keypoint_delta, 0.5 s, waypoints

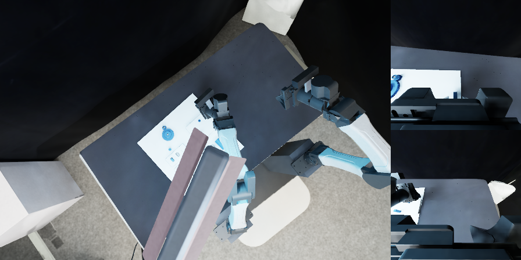R 371 843 266, -44 67 59, 80 0 60, 74. L 42 1022 251, -52 65 55, 72 -2 69, 35. Camera 1075, 0 99 13, 100 0 0

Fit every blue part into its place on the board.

R500500500 L494521508496506491503504497
